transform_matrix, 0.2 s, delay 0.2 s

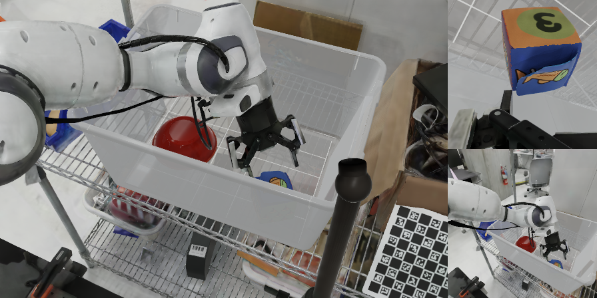R 668 -156 126, -26 -47 -84, 66 -72 20, 89. Camera 158 -296 907, 53 27 -80, 45 -89 0
matrix: 0.700 0.664 -0.261 0.668 0.507 -0.720 -0.473 -0.156 -0.502 0.199 -0.842 0.126; gripper: 0.089

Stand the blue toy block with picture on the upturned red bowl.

matrix: 0.710 0.652 -0.264 0.665 0.497 -0.731 -0.468 -0.152 -0.499 0.201 -0.843 0.118
